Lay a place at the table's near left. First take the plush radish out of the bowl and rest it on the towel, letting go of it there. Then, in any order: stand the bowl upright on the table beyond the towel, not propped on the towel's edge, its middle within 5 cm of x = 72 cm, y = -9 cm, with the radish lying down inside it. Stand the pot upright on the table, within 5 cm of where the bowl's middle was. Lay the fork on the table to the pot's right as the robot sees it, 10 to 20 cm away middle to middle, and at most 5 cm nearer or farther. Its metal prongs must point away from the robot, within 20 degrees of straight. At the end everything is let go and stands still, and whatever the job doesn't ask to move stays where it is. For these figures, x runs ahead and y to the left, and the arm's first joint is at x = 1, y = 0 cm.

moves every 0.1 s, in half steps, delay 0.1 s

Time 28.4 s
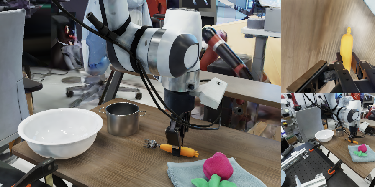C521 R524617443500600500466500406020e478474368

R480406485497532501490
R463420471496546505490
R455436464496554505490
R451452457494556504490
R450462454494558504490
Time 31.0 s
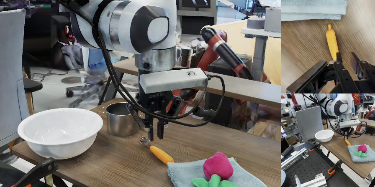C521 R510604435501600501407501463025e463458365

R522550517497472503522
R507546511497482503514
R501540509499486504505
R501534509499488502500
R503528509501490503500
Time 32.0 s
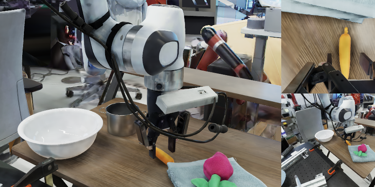C521 R514616436500600499414499450052e469467370

R502518507
R503512509
R503506509
R503502509
R503502509
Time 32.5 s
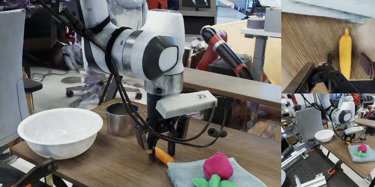C521 R513618436500600499414499450052e470468371

R504502508
R503502505
R503502503
hold
hold
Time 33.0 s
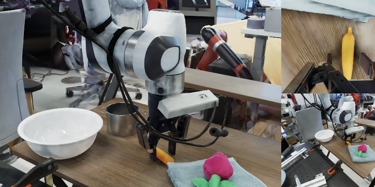C521 R514618437499600500415499448052e471469370

hold
hold
hold
hold
hold
R499500497500500500460
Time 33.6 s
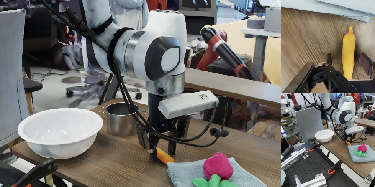C521 R514618438499600500415499448052e471469370

R499500497500500500460
R499500497500500500460
R499500497500500500460
R499500497500500500469
R499500497500500500478
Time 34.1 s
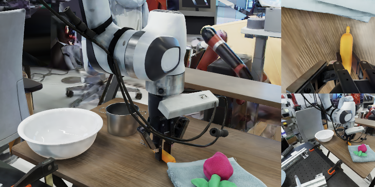C521 R514618438499600500415499448021e471469370

R499500497500500500480
R499500497500500500480
R499500497500500500480
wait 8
R499462497
R497424497
R492408493500514500490
R482402486498530499490
R470414476497544501490
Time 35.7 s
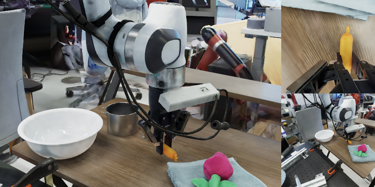C521 R515613438500600501414501449020e469466369

R459430470497552501490
R452448466497556503490
R448458464497558503490
R446466466497560501490
R448470466497560501490
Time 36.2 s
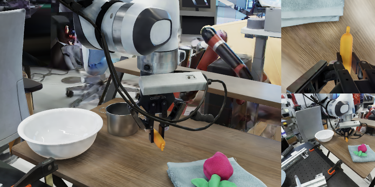C521 R509604434499600500403499477020e463457365

R449474469500560500490
R450476471503560499490
R454480473503560499490
R454482473503560499490
R455488475503560497490
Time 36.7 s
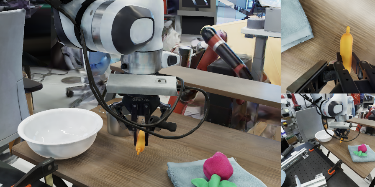C521 R500604428498600499401499512020e457453364

R457492476503560497490
R461502479503560497490
R464508482503560499490
R473522487503554499490
R483530494503546497490
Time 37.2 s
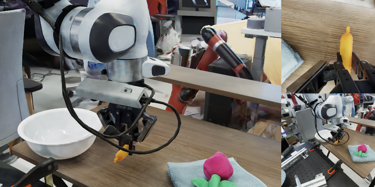C521 R492606423498600499411499545020e453452364

R492528499503534497490
R500532506501522496490
R503532509501514496490
R506530513503510497490
R505526516503510499490
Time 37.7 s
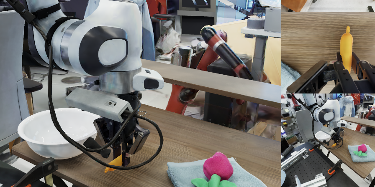C521 R490612420499600499418500557020e452454367

R505524518503508499490
R503516522503506499490
R504516527504506499490
R504518527504506499490
R504520527504506499490
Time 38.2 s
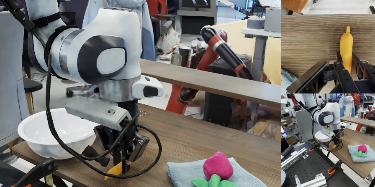C521 R490615419499600498419500558020e453456369

R507516525503506499490
R507512525503506499490
R508508526504506499490
R507504525504506499490
R507504523504506499490
